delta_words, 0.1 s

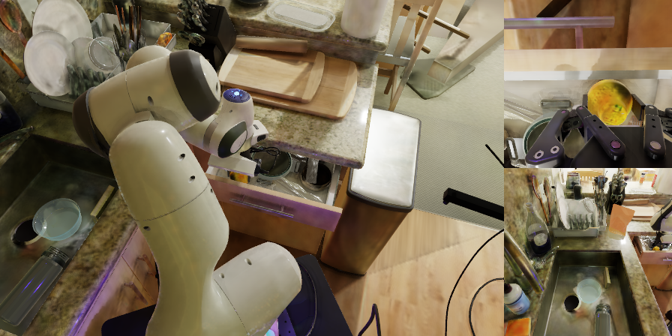R -34 946 685, 0 100 -1, -96 0 30, 66. Camera 1003, 1 80 61, 100 -1 0

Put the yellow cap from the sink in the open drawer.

R right 3 down 14 away 14 tipaway 1 close 34
